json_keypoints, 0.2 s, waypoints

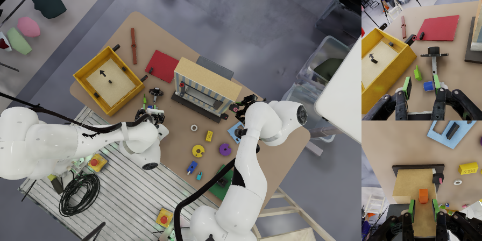R 684 -192 160, -8 52 -85, -99 -16 0, 32. L 450 159 80, 61 58 -54, 54 -80 -25, 42. Camera 361 -111 1267, 11 8 -99, 59 -81 0
{"right": {"points": [694.2, -253.9, 262.4, 710.1, -187.9, 160.0, 658.3, -196.3, 160.0]}, "left": {"points": [376.6, 90.1, 144.9, 466.4, 134.3, 71.7, 433.0, 184.5, 87.5]}}

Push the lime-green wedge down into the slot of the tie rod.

{"right": {"points": [694.1, -253.8, 262.5, 709.8, -187.8, 160.2, 658.2, -196.2, 160.2]}, "left": {"points": [376.7, 104.3, 139.2, 464.3, 147.1, 62.6, 428.2, 196.6, 74.4]}}
